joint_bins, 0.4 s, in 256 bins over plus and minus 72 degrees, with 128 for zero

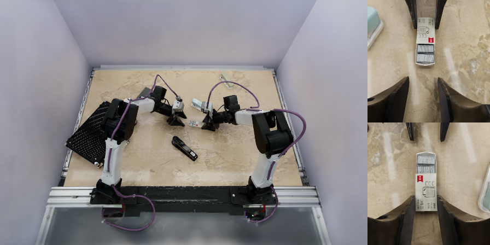R joints 13 110 56 -3 -51 -51, 354 -105 25, 15 83 -54, 98 -18 -1, 30. L joints -22 131 85 -18 65 61, 379 -1 23, -18 -91 -38, -98 18 3, 44. Camera -135 4 957, 47 0 -88, 0 -100 0

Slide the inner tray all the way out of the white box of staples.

128 128 128 128 128 128 78 124 128 127 137 126 120 130
